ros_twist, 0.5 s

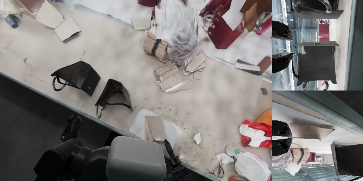R 233 -176 47, 69 68 -26, 19 18 97, 3. L 119 439 152, 97 25 0, -25 97 0, 27. Camera 159 17 1117, 29 13 -95, 43 -91 0

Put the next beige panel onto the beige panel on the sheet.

right_twist: {linear: {x: -0.001, y: -0.002, z: -0.025}, angular: {x: 0.00, y: 0.00, z: 0.00}}
right_gripper: {position: 0.000}
left_twist: {linear: {x: 0.000, y: 0.000, z: 0.000}, angular: {x: 0.00, y: 0.00, z: 0.00}}
left_gripper: {position: 0.028}
